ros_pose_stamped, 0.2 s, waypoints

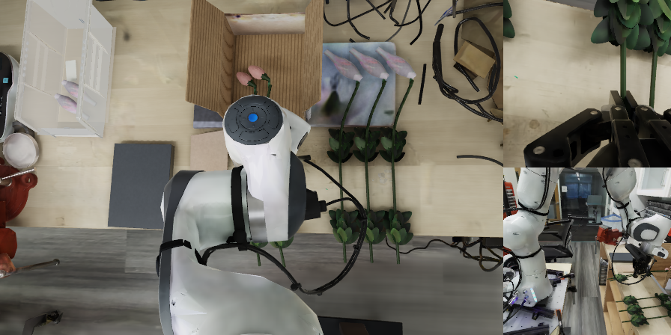R 529 83 51, -16 5 -99, -17 98 8, 7. Camera 469 -8 865, 12 15 -98, 2 -99 -15
pose: {position: {x: 0.5287, y: 0.0830, z: 0.0510}, orientation: {x: 0.090, y: -0.992, z: -0.033, w: 0.079}}
gripper: {position: 0.0069}

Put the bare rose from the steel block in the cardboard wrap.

pose: {position: {x: 0.5404, y: 0.0763, z: 0.0294}, orientation: {x: 0.080, y: -0.994, z: -0.011, w: 0.073}}
gripper: {position: 0.0061}
